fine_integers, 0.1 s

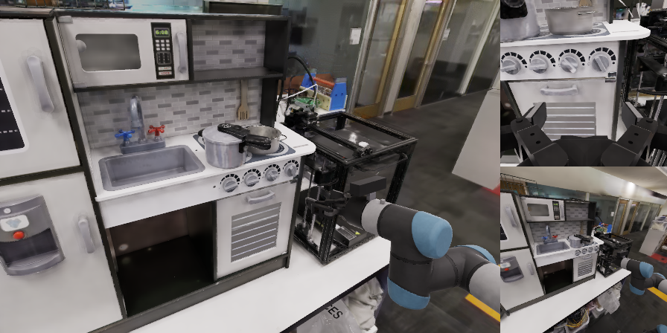R 505 -11 480, 95 -12 -29, -15 -99 -7, 85. Camera 143 555 920, 66 -57 -48, -63 -77 4
50531,-1131,48023,24812,-2434,18538,8499

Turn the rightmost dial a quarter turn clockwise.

52866,-1118,50082,23001,-756,20711,8500
